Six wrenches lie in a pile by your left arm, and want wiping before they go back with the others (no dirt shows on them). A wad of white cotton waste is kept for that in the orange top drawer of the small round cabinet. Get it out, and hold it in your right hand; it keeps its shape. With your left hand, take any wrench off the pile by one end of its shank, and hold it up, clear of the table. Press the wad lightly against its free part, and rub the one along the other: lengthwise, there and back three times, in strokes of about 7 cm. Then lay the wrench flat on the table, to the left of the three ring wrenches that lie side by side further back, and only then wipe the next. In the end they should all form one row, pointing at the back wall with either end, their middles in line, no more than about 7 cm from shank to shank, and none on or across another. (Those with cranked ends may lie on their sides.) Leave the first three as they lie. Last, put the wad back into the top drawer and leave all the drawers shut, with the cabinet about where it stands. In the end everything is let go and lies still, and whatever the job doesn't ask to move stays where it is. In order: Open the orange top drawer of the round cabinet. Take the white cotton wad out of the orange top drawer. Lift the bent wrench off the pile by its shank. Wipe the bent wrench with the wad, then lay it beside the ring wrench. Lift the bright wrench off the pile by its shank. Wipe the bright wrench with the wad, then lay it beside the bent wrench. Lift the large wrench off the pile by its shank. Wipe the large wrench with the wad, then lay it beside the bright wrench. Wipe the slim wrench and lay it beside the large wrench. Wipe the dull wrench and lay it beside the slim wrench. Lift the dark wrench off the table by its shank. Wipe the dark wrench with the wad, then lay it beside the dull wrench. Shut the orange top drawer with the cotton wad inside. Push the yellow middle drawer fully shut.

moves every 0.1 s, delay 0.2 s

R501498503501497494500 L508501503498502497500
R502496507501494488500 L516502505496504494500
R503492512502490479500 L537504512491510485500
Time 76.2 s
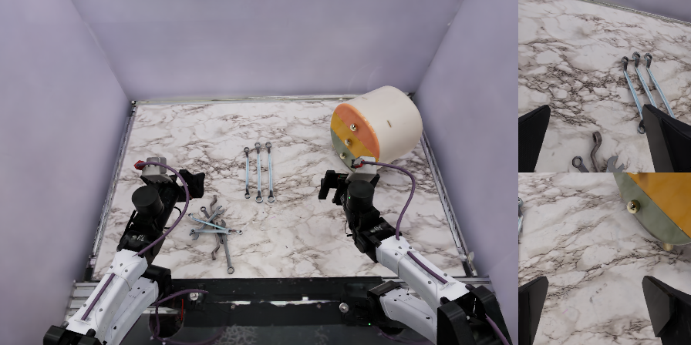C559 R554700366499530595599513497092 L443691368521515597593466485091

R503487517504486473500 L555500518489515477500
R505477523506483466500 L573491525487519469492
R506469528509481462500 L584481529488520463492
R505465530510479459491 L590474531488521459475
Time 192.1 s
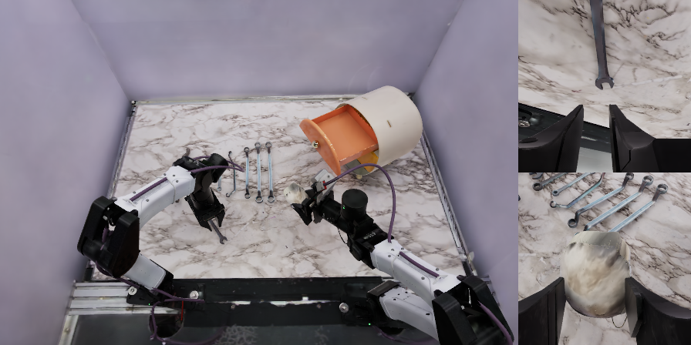C559 R522701353431523569570499571054 L460722338498600498584502555027

L505495498501498497500
L505495498
L504495498
L504495498
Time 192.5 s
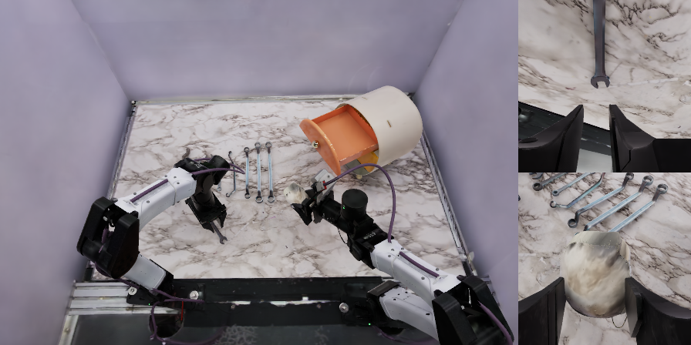C559 R522701353431523569570499571054 L460723338499600499581502558027

L502496498
L501498498
hold
hold
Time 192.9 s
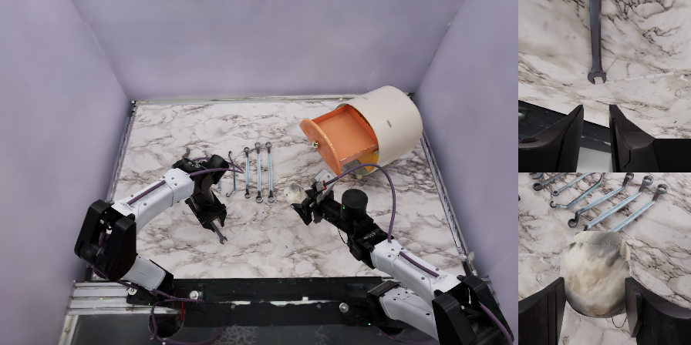C559 R522701353431523569570499571054 L461721338501600500581499559027

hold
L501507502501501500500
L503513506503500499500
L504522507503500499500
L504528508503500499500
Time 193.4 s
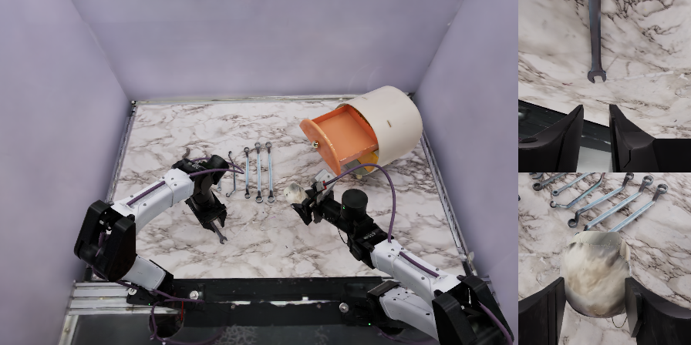C559 R522701353431523569570499571054 L461722338502600500581499558027

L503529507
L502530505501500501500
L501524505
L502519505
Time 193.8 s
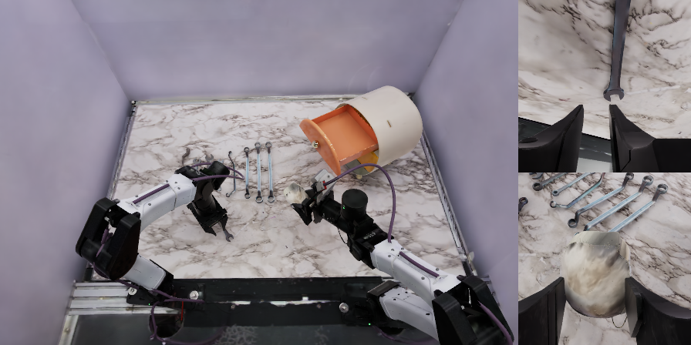C559 R522701353431523569570499571054 L461730338502600500581498558027

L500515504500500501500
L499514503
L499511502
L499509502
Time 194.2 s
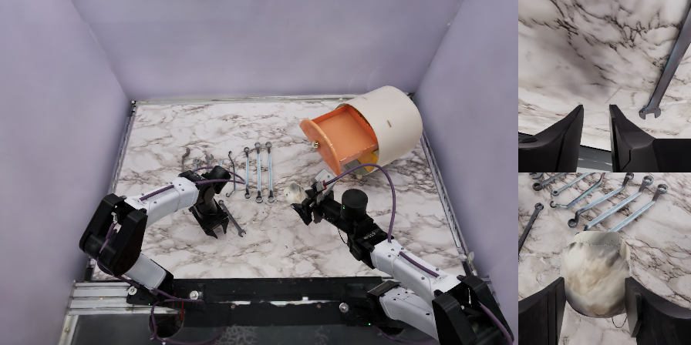C559 R522701353431523569570499571054 L462734338502600501581498558027

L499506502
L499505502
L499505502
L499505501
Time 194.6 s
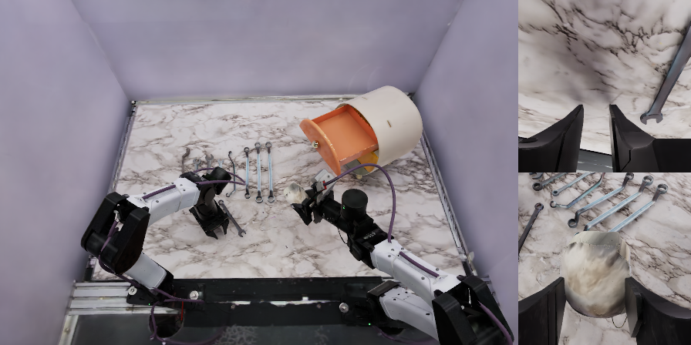C559 R522701353431523569570499571054 L462735338502600501581498558027

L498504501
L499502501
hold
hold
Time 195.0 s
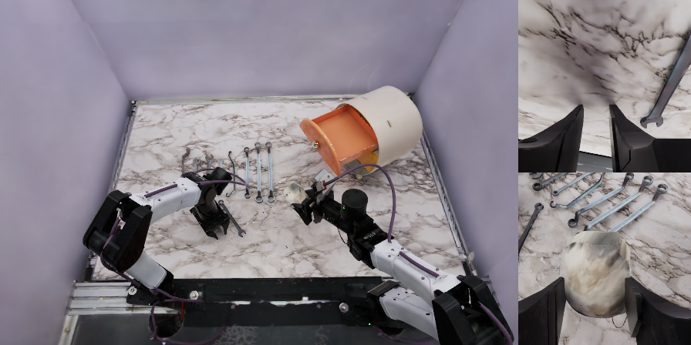C559 R522701353431523569570499571054 L462736338502600500581499558027

L500493501
L501487502
L507476504
L514466508
L528467515
L537476517
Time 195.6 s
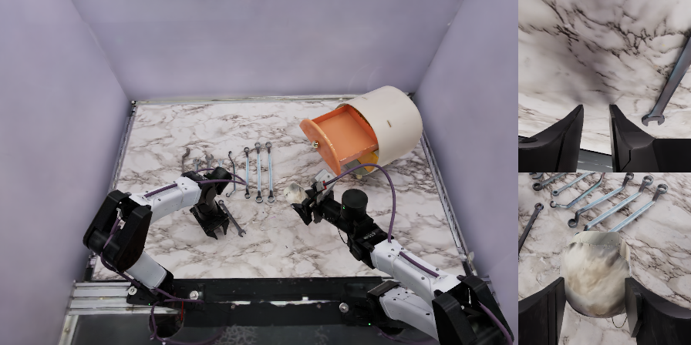C559 R522701353431523569570499571054 L463733338501600499582499557027

L535492514
L529503512499498501500
L517509509500497501500
L510513508502497499500
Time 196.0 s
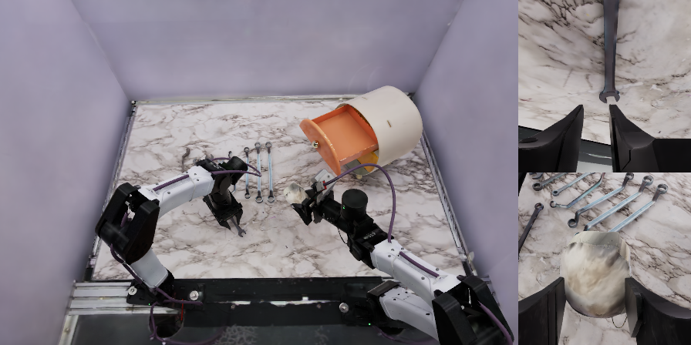C559 R522701353431523569570499571054 L474730343501600500583499555027

L507511508503497499500
L504511506502498499500
L500511502
L498511500
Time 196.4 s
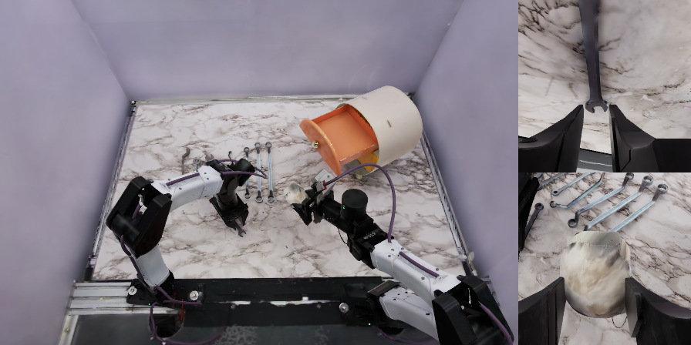C559 R522701353431523569570499571054 L476733344501600500582499557027

L499507499
L500504500
hold
hold
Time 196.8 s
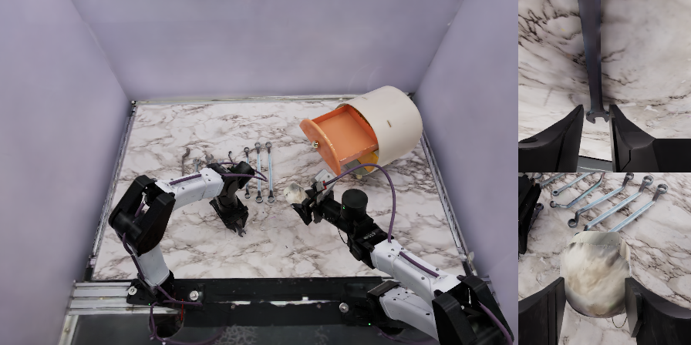C559 R522701353431523569570499571054 L476736344501600500582499557027

hold
hold
hold
L499500500499499501473
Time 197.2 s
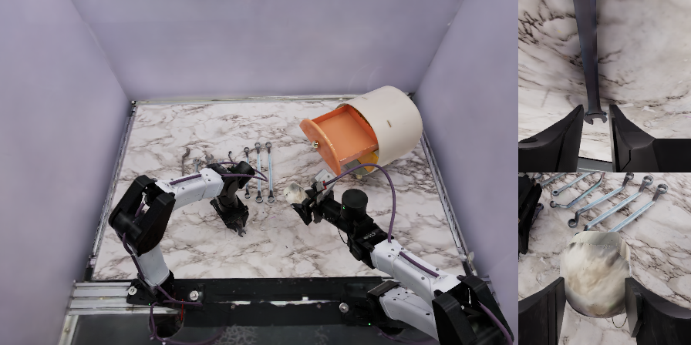C559 R522701353431523569570499571054 L476736344502600500582499557027

L499500500499499501473
L499500500500500501483
L499499500500500501492
L499499500500500501492
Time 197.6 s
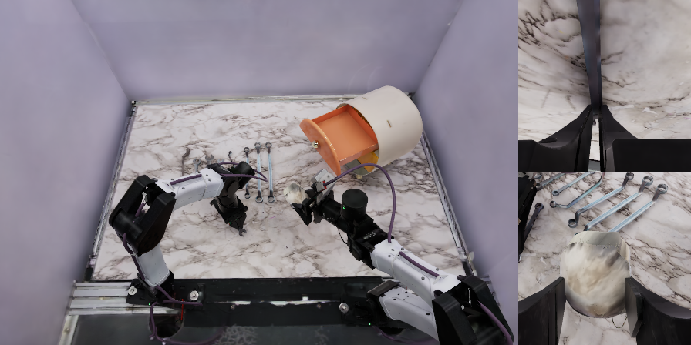C559 R522701353431523569570499571054 L476736344501600500582499558009

L499499500500500501492
L499492500
L499484500
L499463500
L501443502
L503434507503512496491
L501433508504523494491
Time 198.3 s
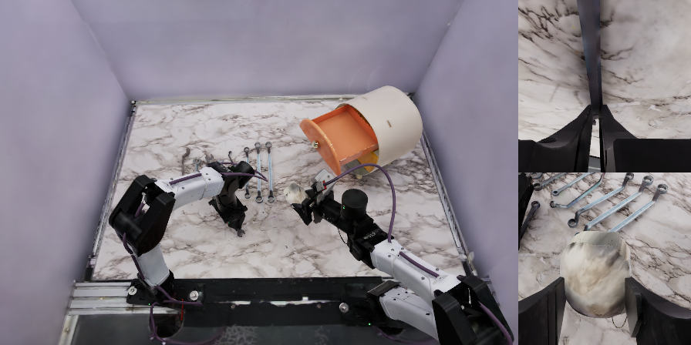C559 R522701353431523569570499571054 L475732344498600498582503558009

L497446507504536493491
L495457508503545492491
R494499504503501501500 L494467509502549491491
R488498508506501502500 L496470512501552489491
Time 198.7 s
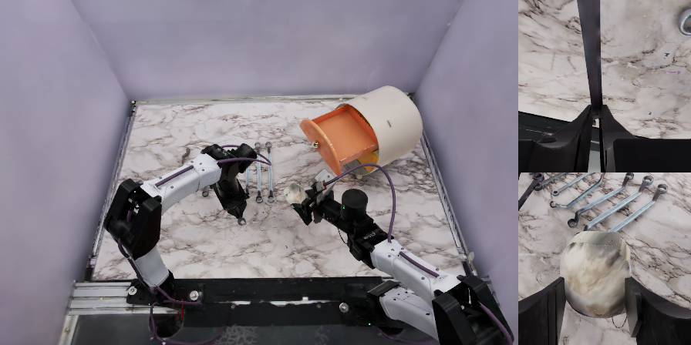C559 R522701353431523569570499571054 L477717347502600503593497538009

R474507516511502503500 L499475513500553488491
R463514521515503504500 L501479513499554488491
R452517528520505505500 L501481513498554487491
R447510534524507507500 L501480512497555487491
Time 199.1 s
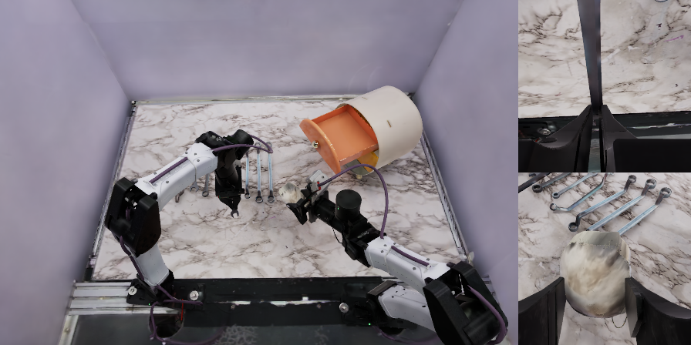C559 R516707355430522568569497572054 L475711352509600500599491494009

R451490538527508508500 L501479512497552486491
R453469541528508510500 L501480510496549487491
R465453538525508512500 L500482506496540488491
R476456529520507510500 L500484503496531490491
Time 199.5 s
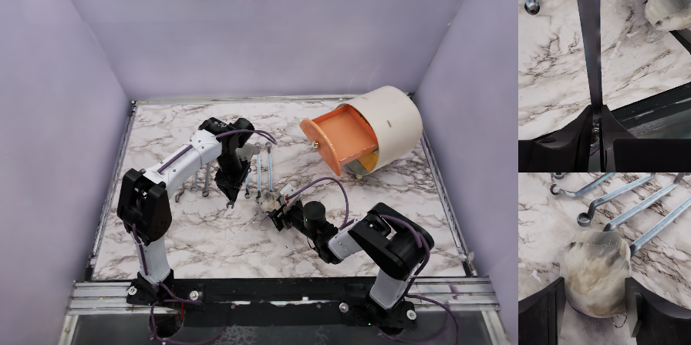C559 R500723360431518570569488571054 L476707356514599491586483452009

R489470518513505507500 L500487500497521491491
R496481511509504504500 L501489498498513492491
R498486508506503502500 L502490499499508492491
R498487506505502502500 L503491500499505493491
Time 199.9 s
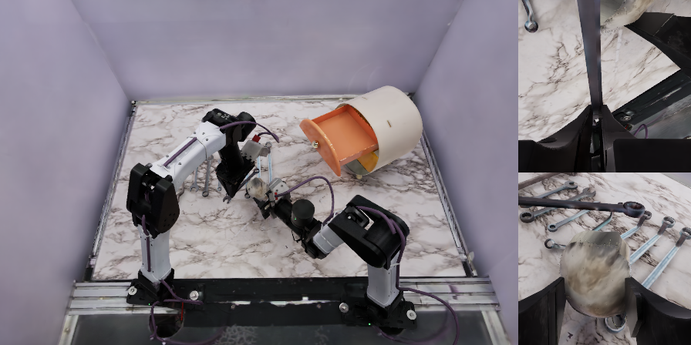C559 R495715366434504575573484566054 L475706357514598484572479434009

R497487505505502502500 L504491501499503493491
R497487505504501502500 L504491501499502493491
R497488505504501502500 L504492501500501493491
R498492504 L503494501500501495491
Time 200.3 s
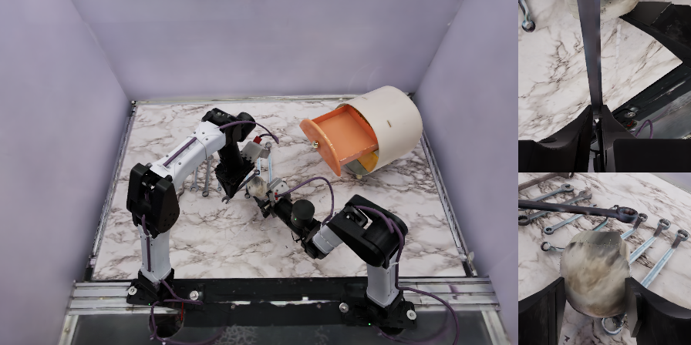C559 R494714367435502576574483565054 L475705357516597483569477432009

R499496502 L503496500500501497491
L502496500
L501497500
hold
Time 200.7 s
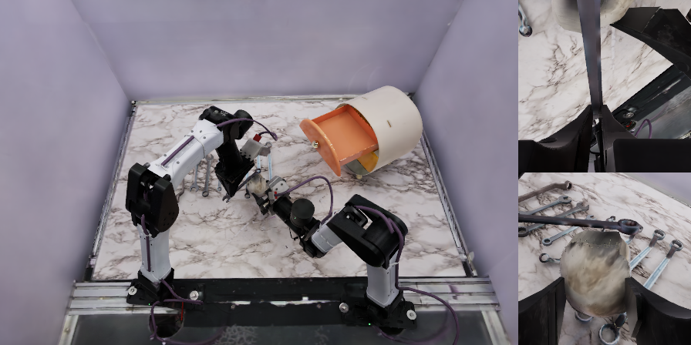C559 R494711368435499576575482564054 L476704357520596482568473431009

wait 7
R501490499
R501480499
R502477499
R502471500
R498477497
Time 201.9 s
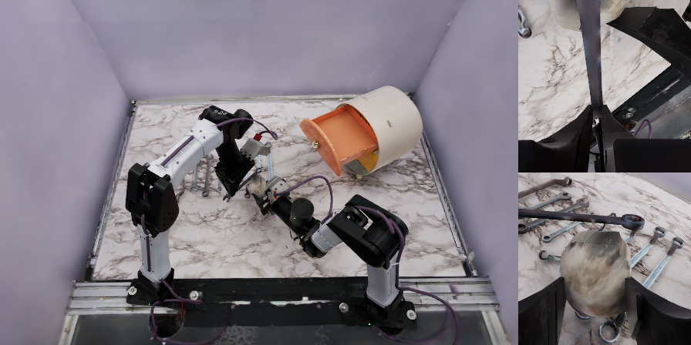C559 R494711367435501576575482564054 L476704357520596482567473431009

R495488493500498500500
R476491475500491500500
R460492459501485501500
R456491455501484501500
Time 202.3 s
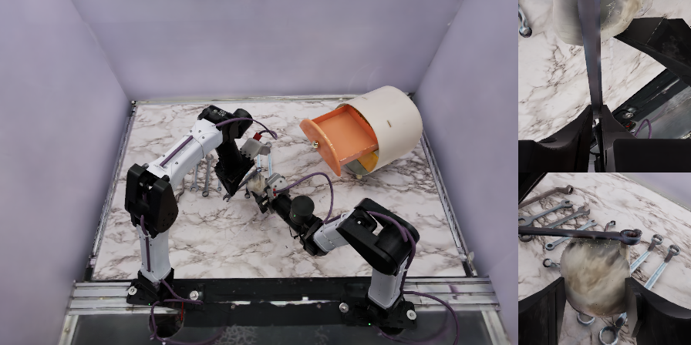C559 R492708366434501575573482565054 L476703357520596483567473431009

R461490460501485502500
R488489488501495502500
R509490510501502501500
R533490533501511501500 L501502501
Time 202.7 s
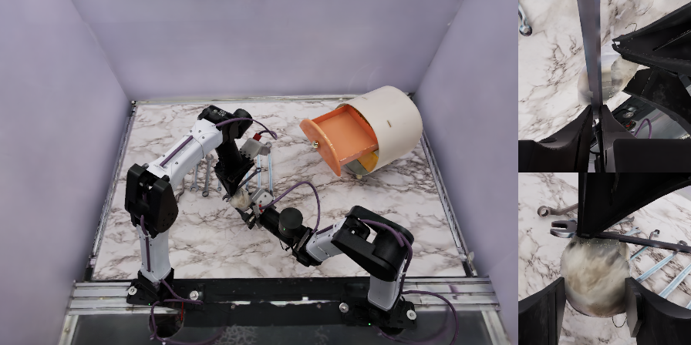C559 R479707352423501564563482576054 L475703357520596482568474431009

R550489550501517501500 L501501501
R552488551501518502500 L501501501
R547487543502516502500 L501502501
R520486515502506502500 L501501501
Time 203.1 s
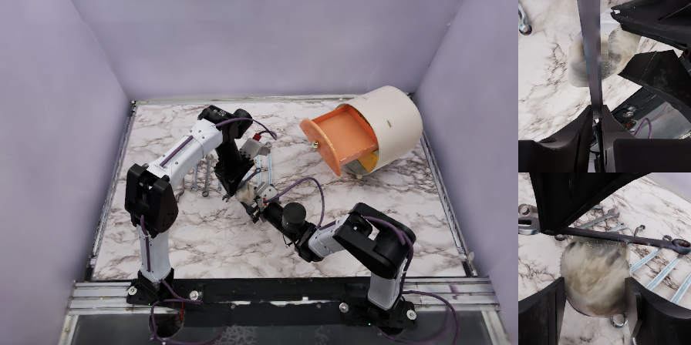C559 R490708364431502573571482568054 L476703357520596482568474431009

R497486493502498502500 L501501501
R473487470502490502500
R457489454502484502500
R454489450502482502500
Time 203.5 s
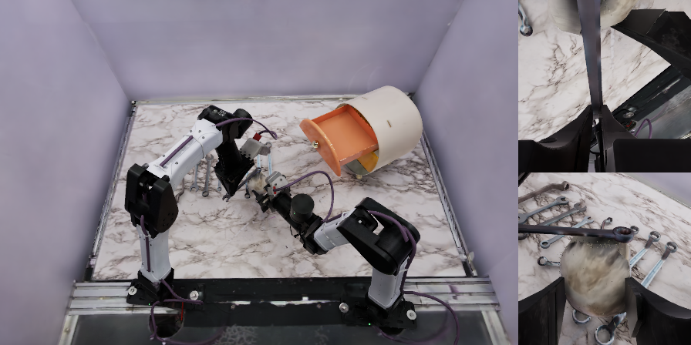C559 R493708367435502576574482565054 L476703357520596483568474431009

R462490459502485502500
R490490488502495502500
R510489510502502502500
R534489534502511502500
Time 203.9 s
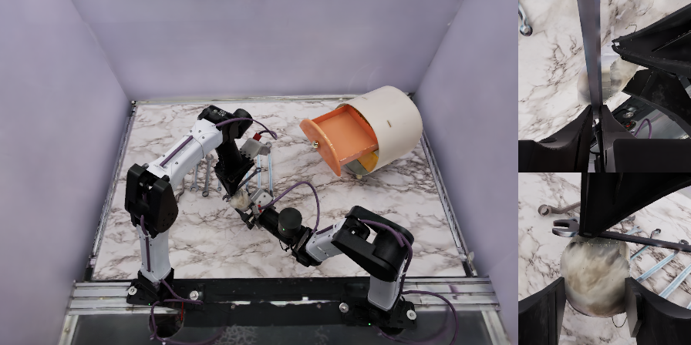C559 R479708352423502564562482576054 L476703357520596483568474431009

R551488551502517502500
R552488551502518502500
R546487542502515502500
R519487514502506502500
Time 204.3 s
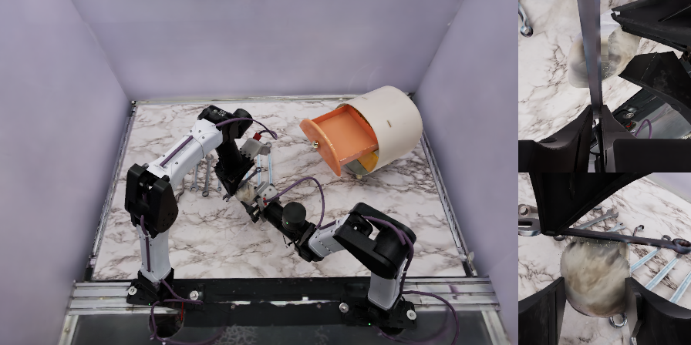C559 R490708364432502573572482567054 L476703357520596483568474431009

R497488493502498502500
R473488470502490502500
R458489454502484502500
R455490451502483502500
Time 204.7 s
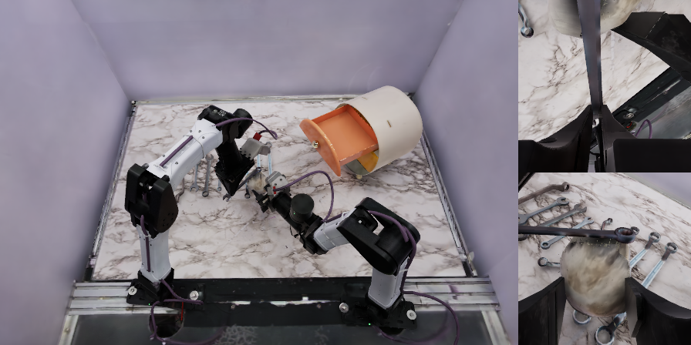C559 R493708367434502575574482565054 L476703357520596483568474431009

R463490458502485502500
R490490487502495502500
R510490509502502502500
R534489534502511502500
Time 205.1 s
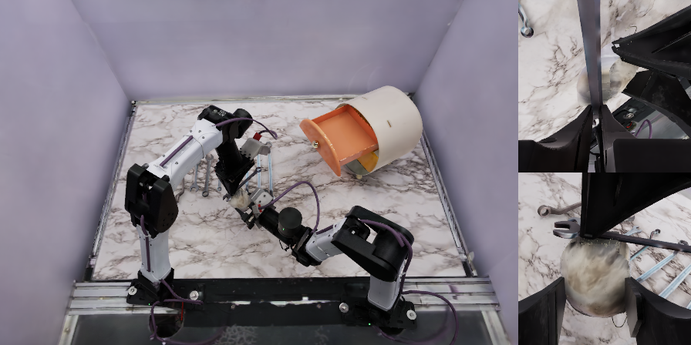C559 R479708352423502564562482576054 L476703357520596483568474431009

R551488551502517502500
R552487551502518502500
R546487542502515502500
R525500520502508502500
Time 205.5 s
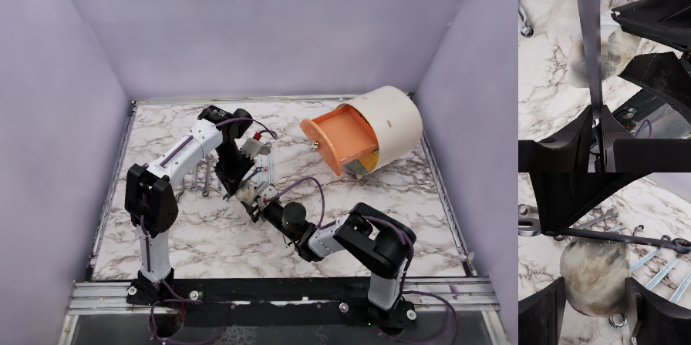C559 R490708364432502573572482567054 L476703357520596483568474431009

R510514506502503502500
R503513500502501502505
R504513499
R505502499
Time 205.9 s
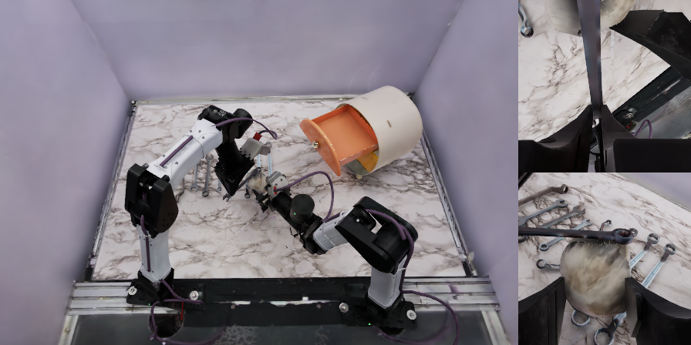C559 R494711369436501577575482563054 L476703357520596483568474431009

R506494499
R506498498
R506499498
R505501498
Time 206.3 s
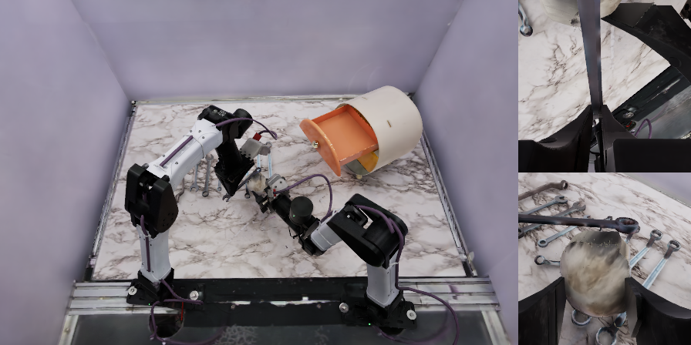C559 R494711369436499577576482563054 L476703357520596483568474431009

R504501499
R503499500
R502498500
R502498500
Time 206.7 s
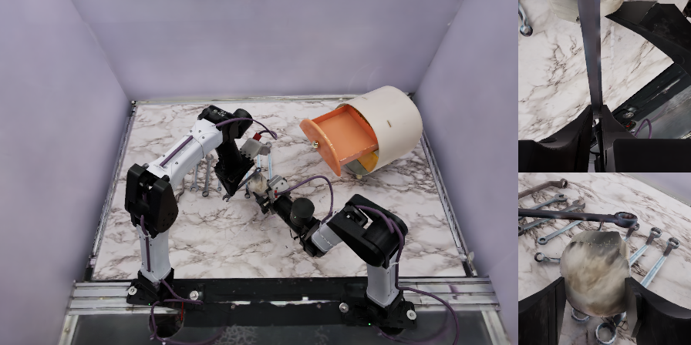C559 R495712368436500577576482563054 L476703357520596483568474431009

R501497501
R501497501
R501496501
R500496501
R500496501
R501497501
hold
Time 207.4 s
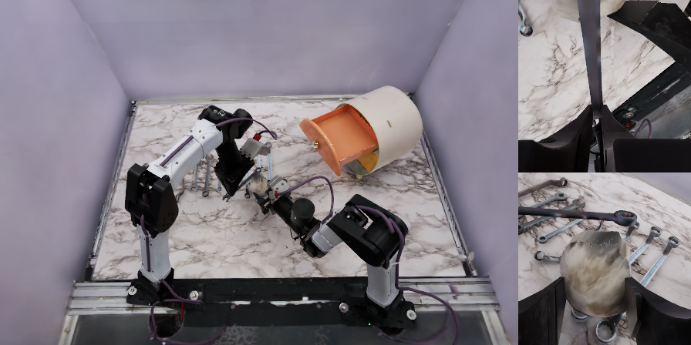C559 R495712368436499577576482563054 L476703357520596483568474431009

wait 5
R507501498 L493503505502497500491
R515502496 L485506509503493501491
R535500489 L466512518505485503491
R550496484499499500500 L447516527507478504491
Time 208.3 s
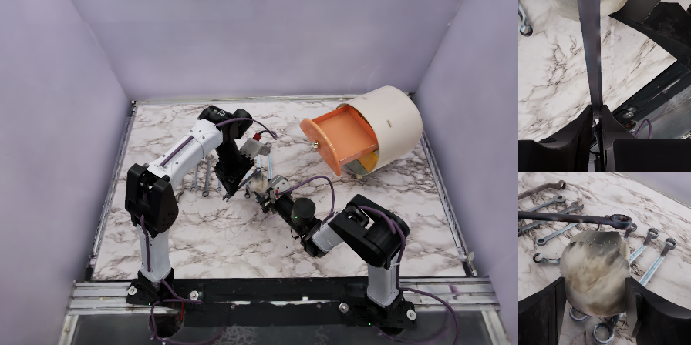C559 R497712369437500578577482561054 L475704357520596482568474432009

R554476483498499500500 L431517537510472506491
R549457486496498500500 L424516542513469507491
R536440490491498498500 L423516544513468509491
R528442491484498494500 L422519542512468510491
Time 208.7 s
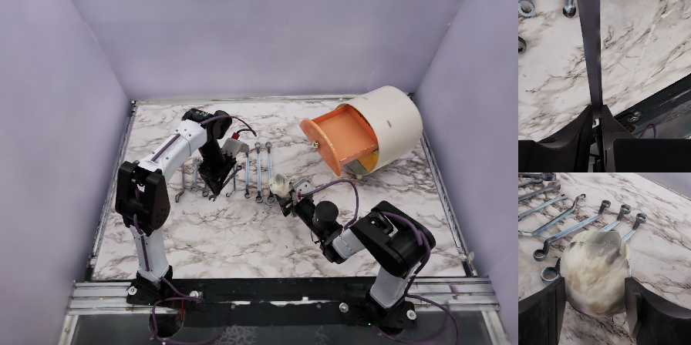C559 R516705366442499582580482557054 L457711365517598488584479450009

R522455493474499490500 L422520541511468511491
R520466496468500488500 L422523540509468512491
R525478499464501487500 L429525536506471512491
R530479499463502487500 L437527533504474511491
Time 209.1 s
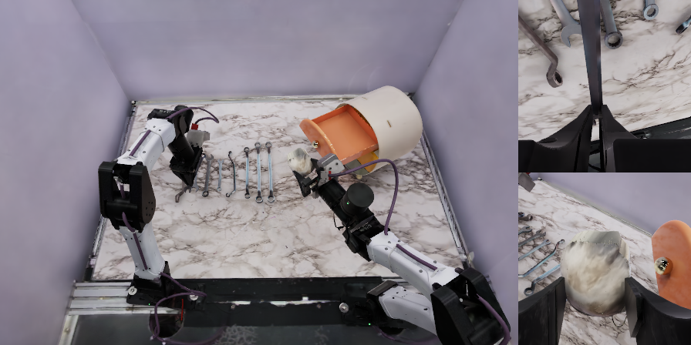C559 R526672366445496583582482554054 L434716375510600500597490479009

R537481507465503490500 L456531528502482509491
R540487513467503492500 L471532526502488506491
R544507528468503494500 L484531520503494504491
R546519538469503495500 L490530514503496503491
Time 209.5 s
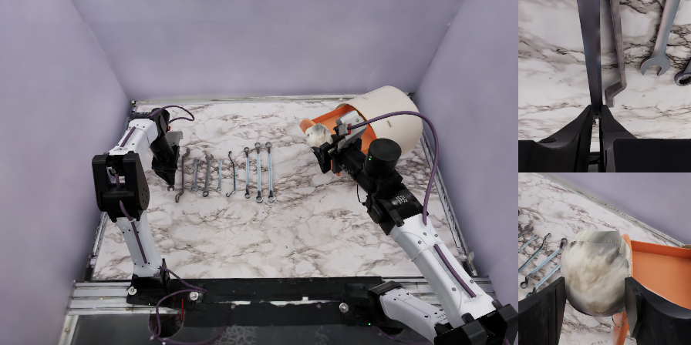C559 R539652371453516587586486549054 L420727381502600498600498500009

R541524539474501497500 L491520509503497503491
R535520537479500499500 L491514503502497503491
R520517525485498500500 L492510500500498502491
R510512516489496501500 L492508498500498502491
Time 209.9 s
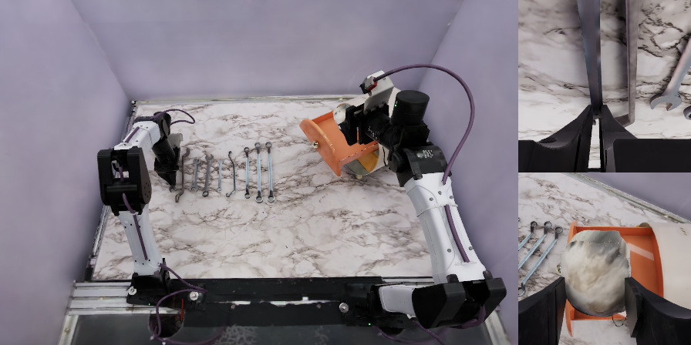C559 R557653386463537585591494542054 L419733384502600499600498502009

R500510507492495501500 L492507498500498502491
R495508504494495501500 L492506499500498502491
R494508503495495501500 L492505499500498502491
R493509503496496501500 L492505499500498502491
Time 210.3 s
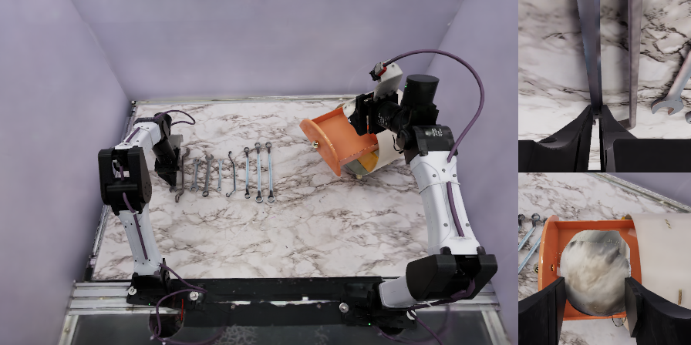C559 R561653389464542583591496542053 L419734384502600499600499502009

R494509504496496501500 L492504499
R494509505497496501500 L494503498
R495508504497496501500 L497502499
R496505502498497500500
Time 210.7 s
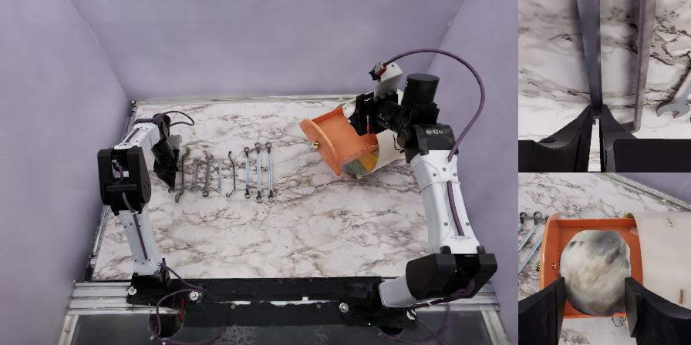C559 R560654389462543582590498543053 L417735384500600499600500503009

R498501500
R499497499
R499497499
hold
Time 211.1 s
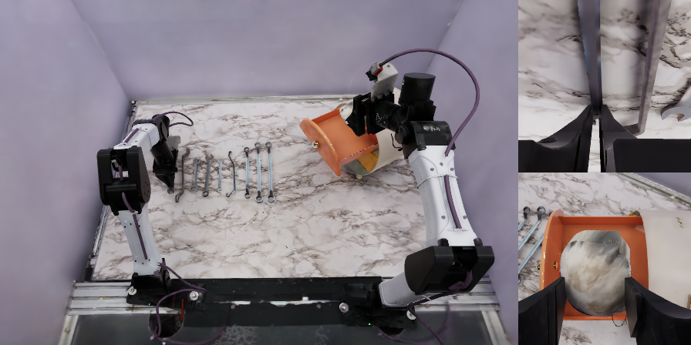C559 R559656390460545580589499546053 L417736384500600499600500504009

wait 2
R499506500498501499500 L501499500500500500514
R499513501496501498500 L501499500500500500514
R498528504492501496500 L501492500500500500513
R497541507488501494500 L501484500
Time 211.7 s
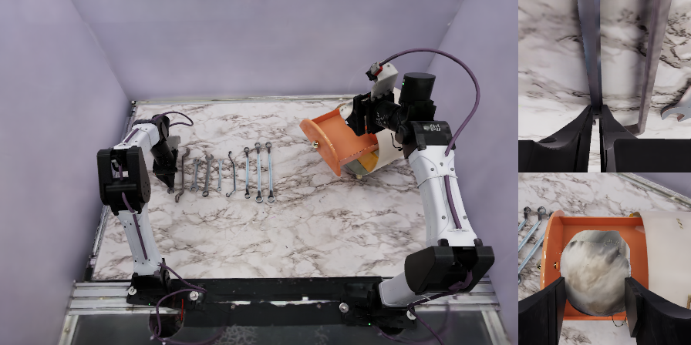C559 R559656390460545580589499546053 L417736384500600499600500504021

R497554511485501493500 L504466500502501500500
R496560512483501492500 L507448501503502499500
R497556512486501492500 L523440501509505497500
R498551511488502492500 L540436500515508494500
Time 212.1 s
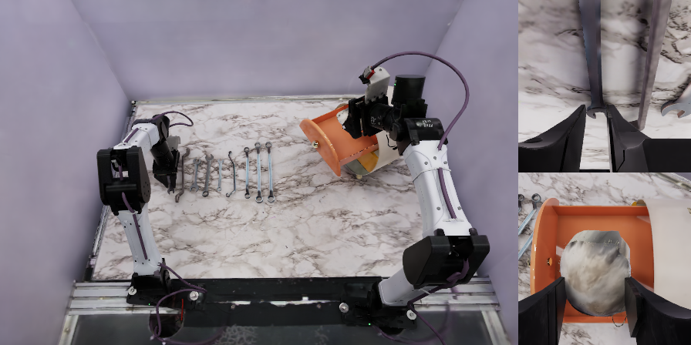C559 R559667393462555574589500546053 L417733383500600497600500504023

R499541507493502493500 L562443494521511490500
R500536504496502495500 L577453490523514487500
R501530500497501496500 L584464490525515485500
R501525499497501497500 L586468498528515484500
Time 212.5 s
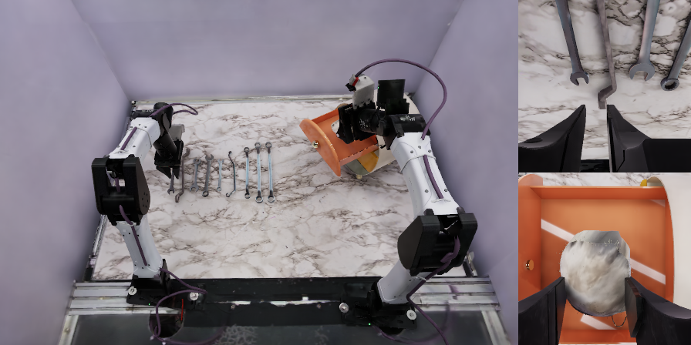C559 R558679395465563569589500546053 L430717381504599511600497494023

R500515500 L587468503530515483494
R500512501 L588465505531515482494
R500512500 L588462507532515481492
R500512500 L588460507532514480500
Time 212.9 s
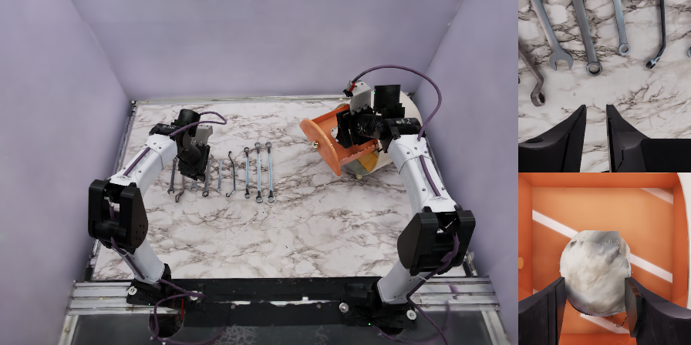C559 R558682395465565568589499546053 L454711376518593531596489475017

R499512500 L589459507532514480494
R499512500 L589457507533514480500
R499511499 L589455507533514480495
R499507500 L587453508534513480500
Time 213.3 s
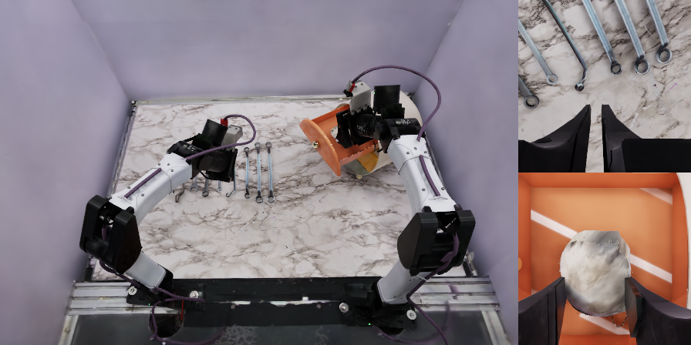C559 R558683395466565568589499545053 L480705373538580546588484455011

R500503501 L587450508534513479500
L587448507535513479500
L588449510534513479500
L588454513534514480500
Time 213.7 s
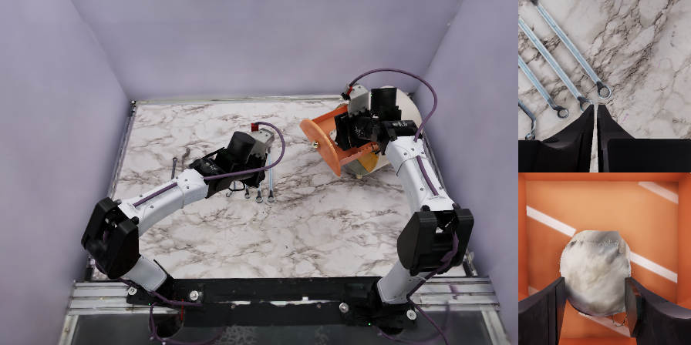C559 R558685395467566568589498545053 L504697371557559556577485438007

L577459520531513482493
L569455525530512483493
L553447527527508483500
L544442522524508483500
